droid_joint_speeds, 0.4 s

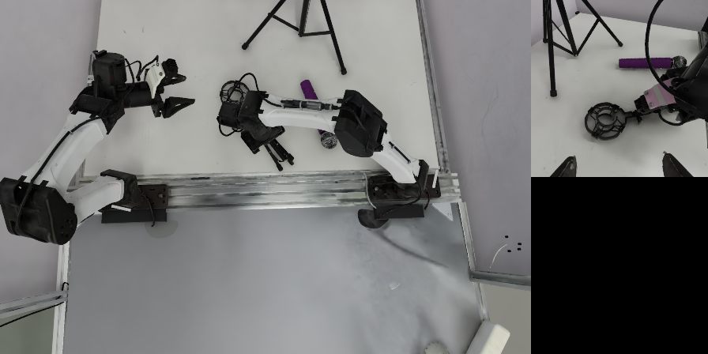R joints 71 136 111 -71 7 37, 164 4 37, 8 -13 -99, -55 82 -15, 66. L joints -14 61 38 -18 48 31, 244 208 212, 30 -84 -45, -94 -34 1, 68. Camera -167 13 990, 22 0 -98, -4 -100 0

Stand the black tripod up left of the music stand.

[0.00, 0.00, 0.00, 0.00, 0.00, 0.00, 0.32, 0.00, 0.00, -0.01, 0.00, 0.00, 0.00, 0.29]
